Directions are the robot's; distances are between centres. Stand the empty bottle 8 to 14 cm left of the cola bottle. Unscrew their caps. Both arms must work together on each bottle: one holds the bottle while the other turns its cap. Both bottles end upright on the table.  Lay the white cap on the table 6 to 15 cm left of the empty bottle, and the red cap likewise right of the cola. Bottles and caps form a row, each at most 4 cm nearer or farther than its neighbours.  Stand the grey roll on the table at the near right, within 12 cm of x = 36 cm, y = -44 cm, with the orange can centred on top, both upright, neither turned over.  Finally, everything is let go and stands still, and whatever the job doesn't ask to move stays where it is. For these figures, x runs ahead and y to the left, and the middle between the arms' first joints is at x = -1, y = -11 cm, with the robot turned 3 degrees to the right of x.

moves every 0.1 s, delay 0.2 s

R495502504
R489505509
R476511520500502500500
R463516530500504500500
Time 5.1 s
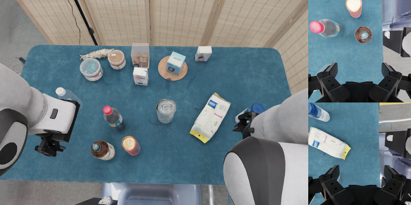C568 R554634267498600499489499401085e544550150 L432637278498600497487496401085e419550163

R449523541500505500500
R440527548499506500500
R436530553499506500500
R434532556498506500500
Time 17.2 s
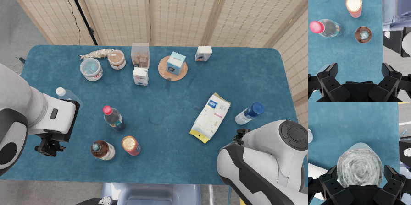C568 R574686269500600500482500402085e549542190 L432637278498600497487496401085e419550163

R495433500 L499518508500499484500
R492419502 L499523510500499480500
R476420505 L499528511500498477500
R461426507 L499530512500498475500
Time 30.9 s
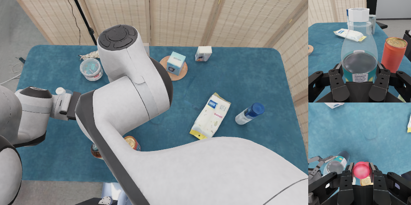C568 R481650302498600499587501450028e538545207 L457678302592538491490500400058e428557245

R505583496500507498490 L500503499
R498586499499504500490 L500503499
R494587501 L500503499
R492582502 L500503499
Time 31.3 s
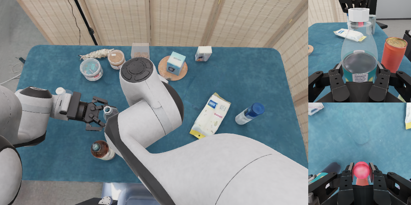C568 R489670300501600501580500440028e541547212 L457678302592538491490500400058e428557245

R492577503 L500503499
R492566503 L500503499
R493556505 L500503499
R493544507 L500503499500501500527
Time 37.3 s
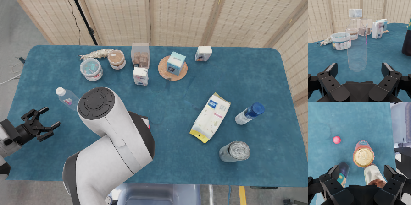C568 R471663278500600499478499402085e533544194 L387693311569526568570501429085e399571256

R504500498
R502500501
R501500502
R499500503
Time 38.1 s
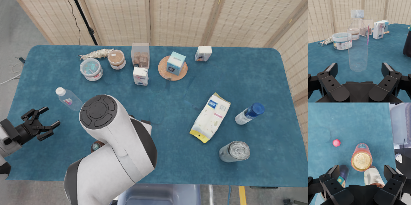C568 R473663276501600501477501403085e532543189 L386693312568526569571500430085e399571256

R497501500
R497501501
R497500501
R498500501
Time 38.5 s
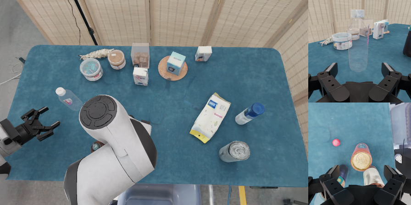C568 R472663276501600501477501403085e532544190 L386693312568526569571500430085e399571256

R498499501
hold
hold
hold
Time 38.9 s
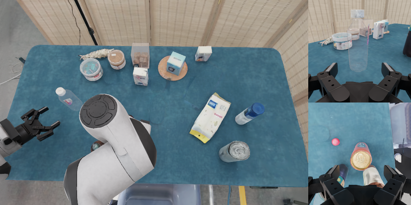C568 R472663276500600500477500403085e532544191 L386693312568526569571500430085e399571256

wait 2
R502506500 L505500504
R502512500 L509500509
R502524500 L517500519
R503535500 L524501527
R503541500 L527501532
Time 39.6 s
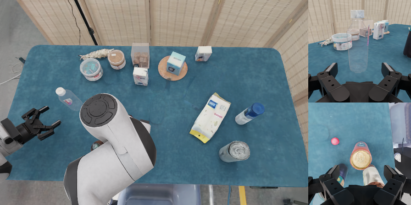C568 R471664276499600500478499403085e533544192 L388692313568525569571500430085e400571257

R503543498 L528502534
R501539498 L523501532498500502500
R501535498 L519499529498500502500
R500528499 L513498524498499502500
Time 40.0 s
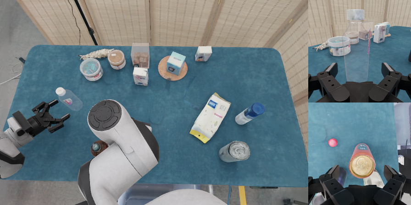C568 R472674276500600500478500402085e534545201 L397693321569523569571500429085e404572258

R501523500 L509498520498499502500
R502518500 L504498515498499503500
R503513500 L502498512497499503500
R502509499 L499498508497499502500
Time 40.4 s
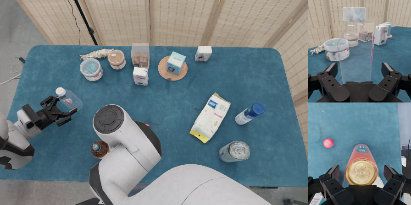C568 R472681276499600499478499402085e536547209 L403693328569523568570500429085e407572259

R502506499 L498497506498499502500
R502504499502501499460 L496497504498499502460
R502503499502501499460 L495498502498499502460
R502503499502500499460 L494498501498499502460
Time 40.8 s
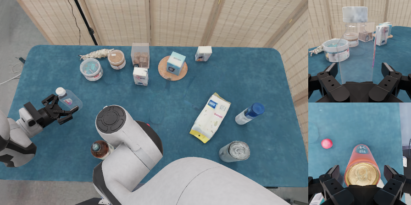C568 R472683276499600498478498402083e536547212 L404693329569524568570500429083e408571259

R502503499501500499460 L493498501498499502460
R502502498501500499460 L493498501498499502460
R501501499501500500460 L493498501498499502460
R502501499500500500460 L494498501498499502460
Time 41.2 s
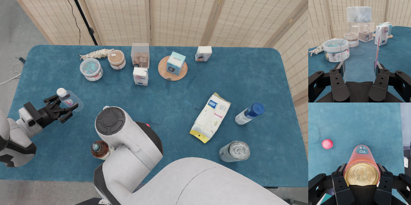C568 R472684276500600499478499402055e536547212 L404693329569524568570500429055e408571259

R502501499500500500460 L494498501498499502460
R502495499500500500460 L494491500
R502489499 L497483500
R502478499 L500475499
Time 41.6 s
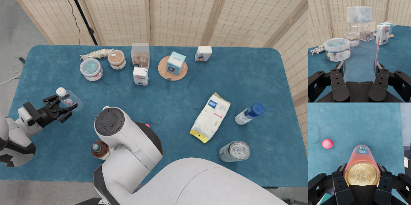C568 R472684276500600500478500402054e536547212 L403693329568525569571500429055e408571259

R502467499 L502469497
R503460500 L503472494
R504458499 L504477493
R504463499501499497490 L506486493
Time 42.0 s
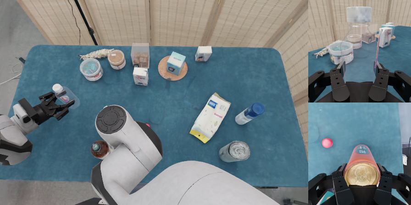C568 R471681276498600499477498403054e536547209 L401687331568526569571500430055e408567255

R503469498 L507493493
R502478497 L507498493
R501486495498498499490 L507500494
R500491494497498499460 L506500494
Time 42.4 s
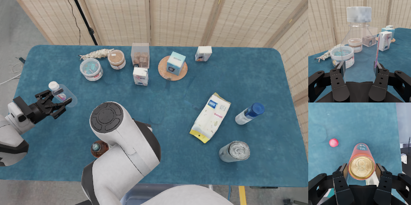C568 R472673277499600502476502403050e534545201 L401683331567525570572500431055e408563252

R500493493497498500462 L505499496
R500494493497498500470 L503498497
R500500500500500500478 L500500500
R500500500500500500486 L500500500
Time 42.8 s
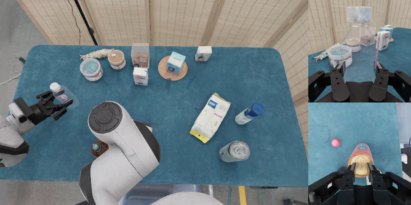C568 R472672277499600502476502403018e534544199 L402683329568526569571500430055e409563251

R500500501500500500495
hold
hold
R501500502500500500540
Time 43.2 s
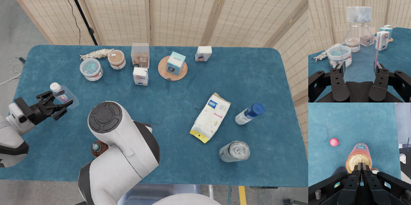C568 R472672277499600502477501403001e534544199 L402683329568526568571500429055e409563251

R502499503500500500540
R503498504499500500540
R503497504499499499540
R502497504499499499540
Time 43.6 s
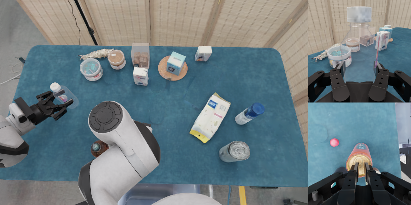C568 R472672277499600502476501403017e534544199 L402683329568526568571500429055e409563251

R501496503498499499540
R500496503498499499540
R500497503499498499540
R500503502499498500531
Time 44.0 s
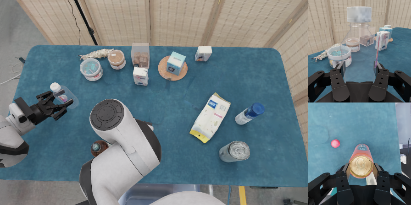C568 R473672278499600501476501403045e534544199 L402683329568526568571500429055e409563251

R500510502499499500523
R501519501499499500515
R501528501499499500507
R499532502
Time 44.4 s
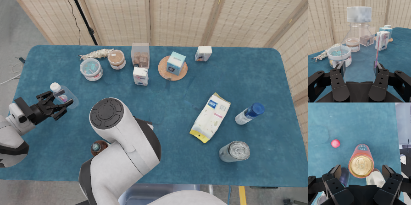C568 R473672278500600501477501403082e534544200 L402683329568526568571500429055e409563251

R498534502
R497530502
R497526502
R496520502
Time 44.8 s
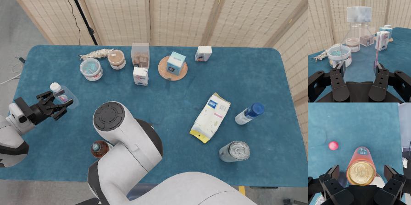C568 R474678278501600500478500402085e535546206 L402683329568526568571500429055e409563251

R496515501
R496511501
R496508501
R496506501502501501460
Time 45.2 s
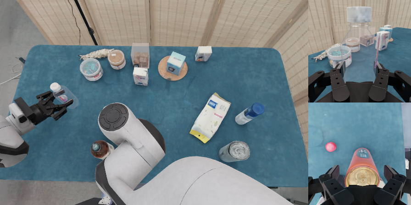C568 R475683278501600499478499402085e537547212 L402683329568526568571500429055e409563251

R496505501502501501460
R496505501501501501460
R497505500501500500460
R499504500500500500460
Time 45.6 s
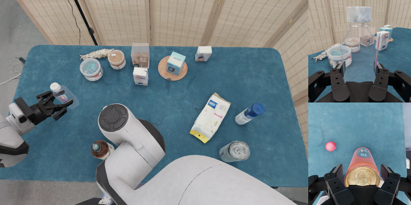C568 R474684278500600500478500403069e537547212 L402683329568526568571500429055e409563251

R499503500500500500460
R500503501500500500460
R500503501500500500460
R501497501500500501460
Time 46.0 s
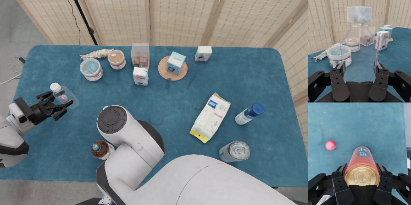C568 R473684278500600500478500403054e537548213 L402683329568526568571500429055e409563251

R501491501
R501479501
R501468501
R502461501
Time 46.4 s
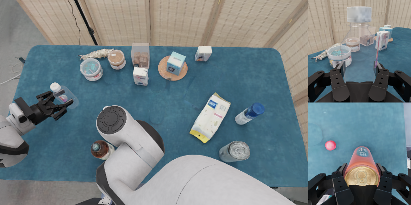C568 R473684278501600500478501403054e536548213 L402683329568526568571500429055e409563251

R504458501
R505463500501499497490
R504469499500499497490
R503477498
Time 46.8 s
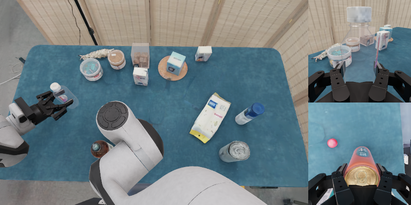C568 R473678278498600500476500403054e535546207 L402683329568526568571500429055e409563251

R502483498
R501486498
R501488498
R501488498
